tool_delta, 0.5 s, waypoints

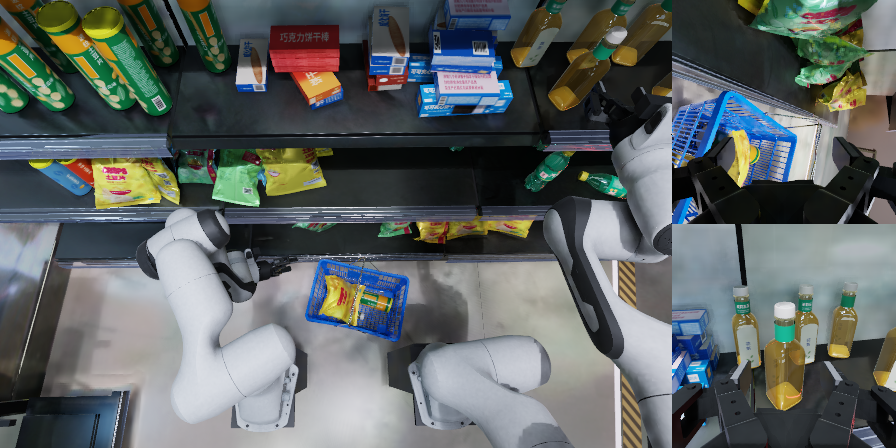R 513 550 471, 17 26 95, 98 0 -18, 62. L -175 1427 386, 84 44 31, 41 -90 16, 85. Camera 1150, 0 93 36, 100 0 0

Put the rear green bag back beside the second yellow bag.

R500500500500500500500 L552527484493541492499
